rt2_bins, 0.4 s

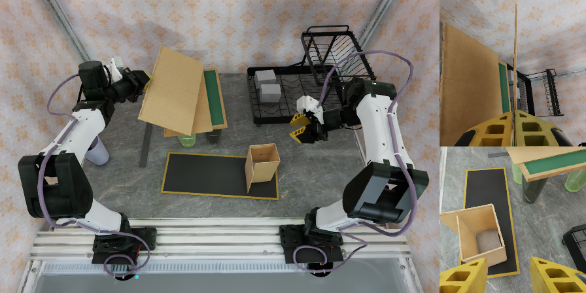R 265 -233 253, 15 77 -62, 98 -19 1, 37. L 458 215 280, 73 -63 -26, -6 -44 90, 2. Camera -131 -2 854, 49 -1 -87, -2 -100 0

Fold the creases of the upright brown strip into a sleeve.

0 130 136 135 140 126 127 142 115 117 153 177 118 98 255
